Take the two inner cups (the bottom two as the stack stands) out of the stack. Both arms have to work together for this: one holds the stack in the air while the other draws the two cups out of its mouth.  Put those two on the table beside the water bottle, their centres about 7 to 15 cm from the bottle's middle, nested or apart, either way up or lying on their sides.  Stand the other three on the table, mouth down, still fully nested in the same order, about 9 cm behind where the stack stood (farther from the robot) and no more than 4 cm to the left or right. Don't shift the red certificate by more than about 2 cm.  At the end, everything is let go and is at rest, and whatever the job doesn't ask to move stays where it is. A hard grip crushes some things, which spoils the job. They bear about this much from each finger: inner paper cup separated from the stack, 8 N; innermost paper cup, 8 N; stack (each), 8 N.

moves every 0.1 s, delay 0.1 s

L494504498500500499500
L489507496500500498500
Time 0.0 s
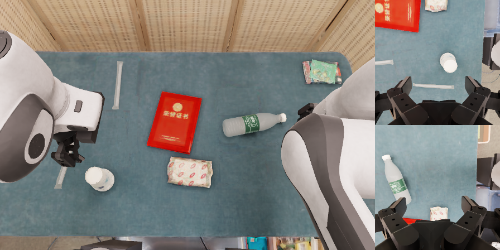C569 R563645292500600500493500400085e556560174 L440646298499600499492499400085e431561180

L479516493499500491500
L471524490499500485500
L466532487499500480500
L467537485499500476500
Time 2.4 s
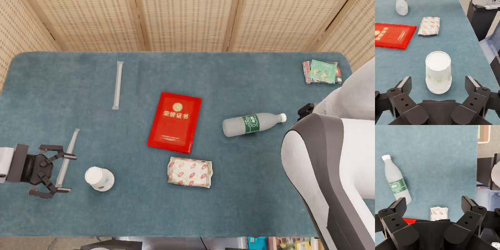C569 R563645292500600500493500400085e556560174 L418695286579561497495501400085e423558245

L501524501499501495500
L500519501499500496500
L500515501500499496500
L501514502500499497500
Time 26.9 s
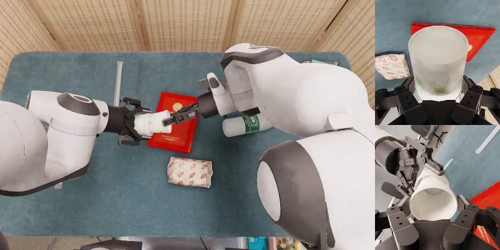C569 R484685326407529476511582556071e548575264 L471689324570570514500481598071e436556240

R526499489499498498500
R522499488499497498500
R519499488499497498500
R517499487499497498500
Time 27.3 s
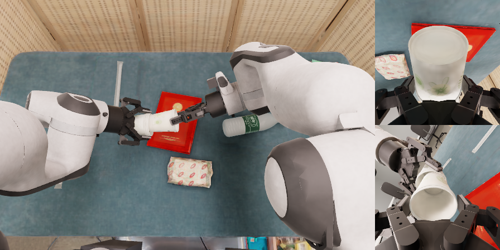C569 R489684327407529476512583555071e550574264 L471689324570570514500481598071e436556240

R517499487499497498500
R517500487499497498500
R517500488499497498500
R514500488500497498500
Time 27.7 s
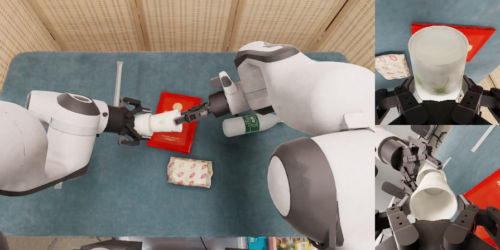C569 R492684326407529476512583555071e551574264 L471689324570570514500481598071e436556240

R512500488500497498500
R509500488499497498500
R508500487499497498500
R508501487499497498500
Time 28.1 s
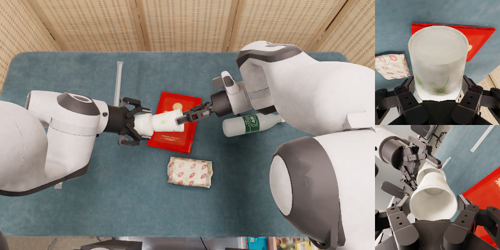C569 R493684326407529476512582556071e551574264 L471689324570570514500481598071e436556240

R508501487499497498500
R507500490
R505499494
R503499497
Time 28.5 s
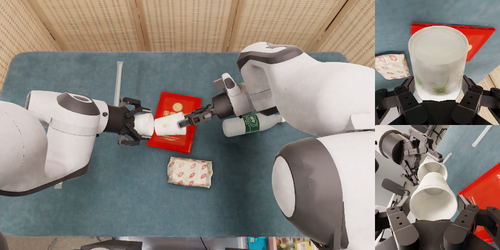C569 R495684324409531474512582555071e552573263 L471689324570570514500481598071e436556240

hold
hold
R498501501
R498501501
R498501501
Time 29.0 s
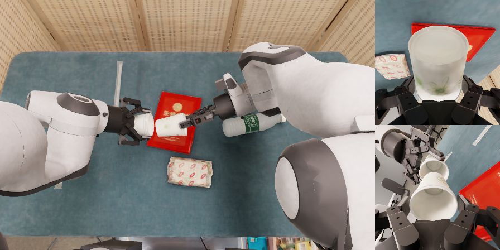C569 R495684323409531473512582555071e552573263 L471689324570570514500481598071e436556240

R499501502
R500501502
R500501502
R500501502
R500501502
R500502502
R500502502
R507500501 L500500500505505501500
R514499499500501499500 L500500500511511502500
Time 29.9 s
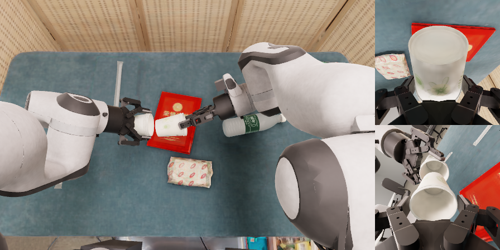C569 R495683323409530473511583555071e553573262 L471689324570570514500480598071e436556240

R528496497500500493500 L500500500521521504500
R539494494501500488500 L500500500528528505500
R536491494501501487500 L500500500525525505500
R538488492502502483500 L500500500532531506500
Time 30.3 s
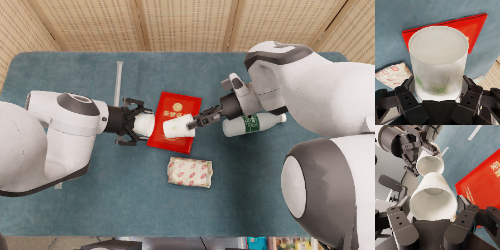C569 R503684323411536472516581556071e554571261 L471689324570570514521461589071e436556240

R540488488502502480500 L499500501540539508500
R530490488501502484500 L499500501532532506500
R532490487501502483500 L499500501536535507500
R535493486502502480500 L500500501542541508500
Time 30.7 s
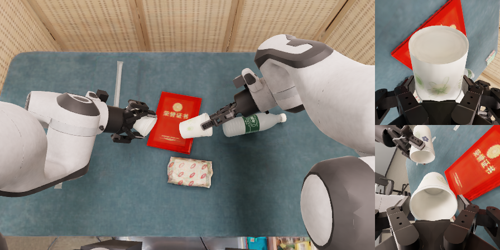C569 R515682322419553474531576558071e557565252 L471689324570570514554435553071e436556240

R540497485502502476500 L500500501547546509500
R527496487502502483500 L500500501536535507500
R527494487502502483500 L500500501538537507500
R529497486502501480500 L501499501543542508500
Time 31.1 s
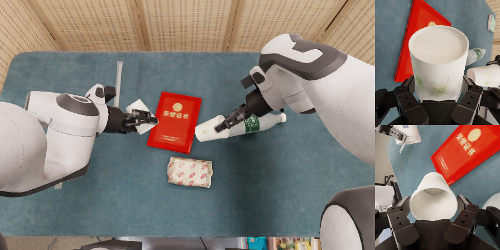C569 R526681320431568475544567559071e558561245 L471689324570570514570429501071e436556240

R536500485502501477500 L501499501547547509500
R524498488501502483500 L501499501536536507500
R523498487502502483500 L501499501534533507500
R526501486502502481500 L502500501535534507500
